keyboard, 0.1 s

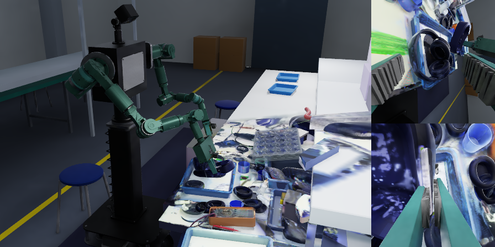R 146 827 1578, 41 89 -21, -37 -5 -93, 5. L 146 796 1943, 17 50 -85, -22 -82 -52, 69. Camera 950, 0 34 94, 100 0 0

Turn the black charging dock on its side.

R> d6 r3 w1 k6 q9 l1 x5
